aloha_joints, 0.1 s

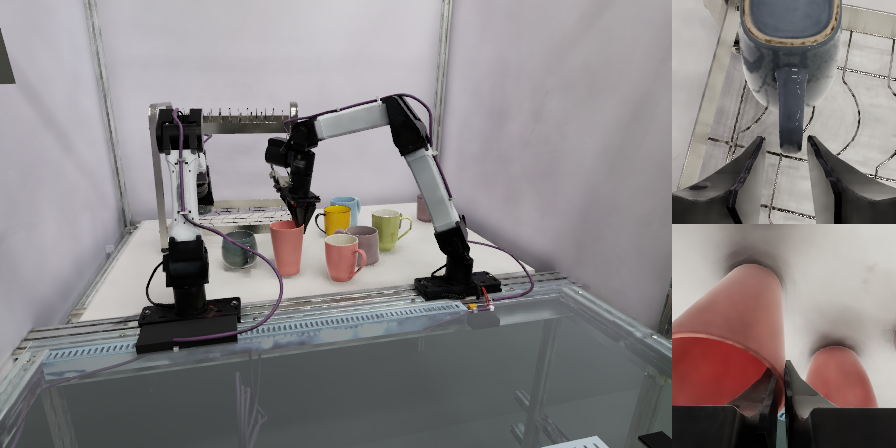R joints 57 116 102 -66 1 37, 203 45 114, 12 15 -98, 34 -93 -10, 4. L joints 0 119 77 10 -4 -3, 562 324 89, 86 8 -51, 10 -100 0, 29. Camera -824 188 469, 92 -22 -31, -23 -97 0
[0.008, 2.071, 1.346, 0.183, -0.072, -0.051, 0.32, 0.999, 2.026, 1.773, -1.144, 0.013, 0.650, 0.05]

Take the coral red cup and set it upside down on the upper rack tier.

[0.006, 1.874, 1.078, 0.303, -0.077, -0.047, 0.33, 0.999, 2.026, 1.773, -1.144, 0.013, 0.650, 0.00]
